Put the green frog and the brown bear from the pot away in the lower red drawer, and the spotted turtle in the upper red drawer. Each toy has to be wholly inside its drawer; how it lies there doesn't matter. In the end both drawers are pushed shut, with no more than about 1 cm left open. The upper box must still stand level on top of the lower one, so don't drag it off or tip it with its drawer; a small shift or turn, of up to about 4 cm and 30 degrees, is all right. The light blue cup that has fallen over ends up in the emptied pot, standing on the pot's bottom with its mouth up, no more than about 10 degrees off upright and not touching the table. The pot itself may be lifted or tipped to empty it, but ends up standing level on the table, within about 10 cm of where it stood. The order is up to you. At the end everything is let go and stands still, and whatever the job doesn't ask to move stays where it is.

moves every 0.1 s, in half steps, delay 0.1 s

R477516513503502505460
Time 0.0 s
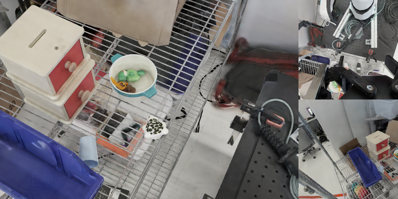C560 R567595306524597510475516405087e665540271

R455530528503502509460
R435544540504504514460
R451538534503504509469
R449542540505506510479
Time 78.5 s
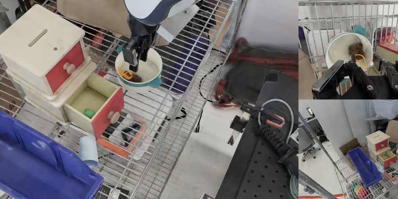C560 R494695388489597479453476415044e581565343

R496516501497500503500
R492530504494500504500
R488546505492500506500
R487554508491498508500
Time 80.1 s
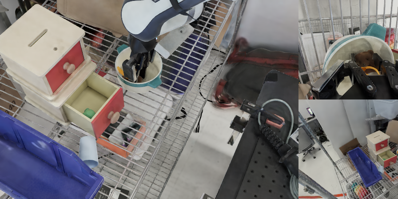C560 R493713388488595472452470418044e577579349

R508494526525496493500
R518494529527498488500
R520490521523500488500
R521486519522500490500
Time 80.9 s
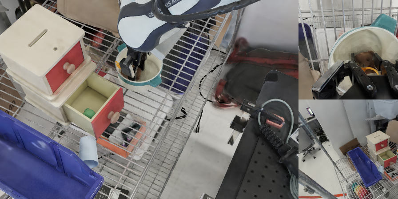C560 R492713394494599487452486414044e573578344

R523488501509500497500
R523484501507500498500
R523480499507500498500
R523480499505500497500
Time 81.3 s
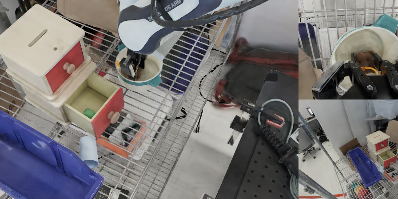C560 R493713395495599490452489413044e572577343

R522482497505500497500
R522486497
R523488495
R523490495
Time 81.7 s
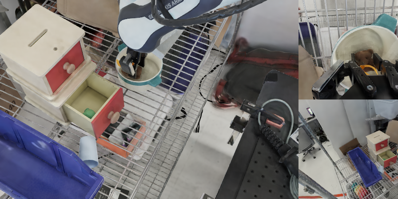C560 R493712396495599490452489413044e572576343

R523490495
R521490494
R517494493
R513498494
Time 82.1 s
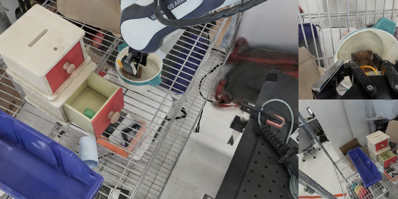C560 R494710396496600492452491413044e573575343

R508502496
R502504501
R497504501
R497504503
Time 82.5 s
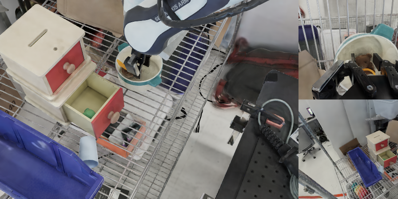C560 R496710395496600492452491413044e574573342

R495502503
R495502503
R495504503
R495504503
R495502503
R495502503
R484502503502492507500
R473502504506486515500
R468504502508478520500
R471506499508476520500
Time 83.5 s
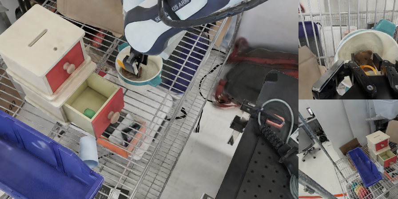C560 R493709396491600495455492411044e574573343

R483508494506480515500
R490512492501486509500
R494516492500490506500
R494520494501492504500
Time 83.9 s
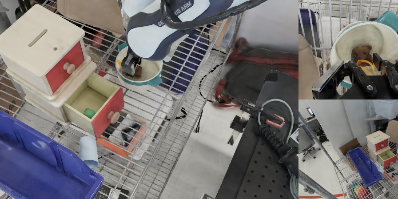C560 R490710396486599497461492408044e574574343

R494522494501492504500
R496524494501492504500
R496518494499492504500
R497514497499494502500
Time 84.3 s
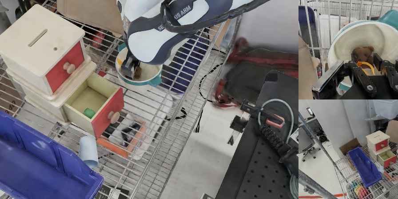C560 R490712396485599498463492408044e574575344

R497508497
R496504499
R496504499499496502460
R496504499499496502460
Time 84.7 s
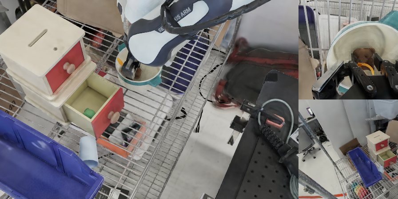C560 R490713396485599497463492407043e574576344

R496504499499496502460
R498504499499498502467
R498504499499498502467
R498502499500500500467
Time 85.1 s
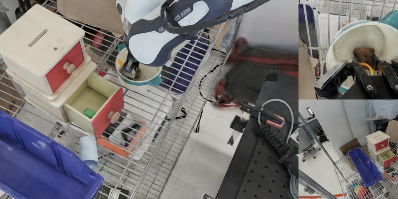C560 R490714395484599497465492407033e574576344

hold
hold
hold
hold
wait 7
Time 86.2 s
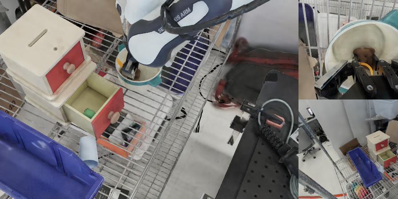C560 R489714395484599497465492407033e574575344

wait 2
R509470505
R514440509
R518396508
R524360504
R521342486499510496490
R520340464502518494490
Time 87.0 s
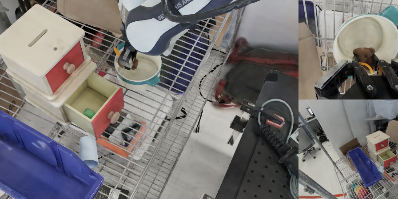C560 R488703399483599499465493407032e576571342

R507380433504524493490
R496422408507528492490
R490458396509530490490
R501482418509522490490
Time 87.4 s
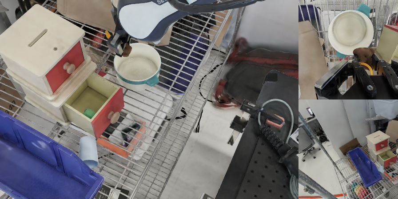C560 R483686393484599503454495412032e577560334

R498488428511520493490
R493486437512522495490
R489484437514524496490
R495484446511520497490
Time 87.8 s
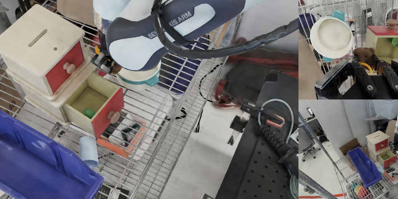C560 R478685381488599509443500418032e573558326

R494482448511516499490
R499484458511514499490
R503484465511514499490
R506484468509512499490
